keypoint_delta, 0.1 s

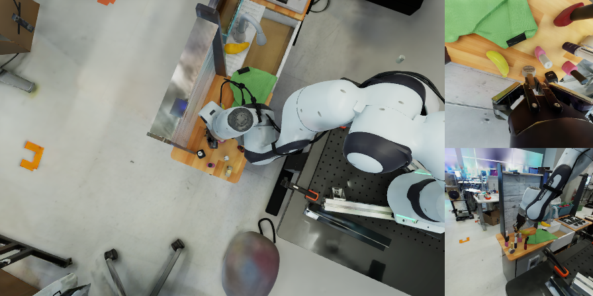R -53 1191 121, -31 95 -1, -1 -1 -100, 16. Camera 1259, 0 100 5, 100 0 0

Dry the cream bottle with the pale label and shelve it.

R509459500500499484500500516
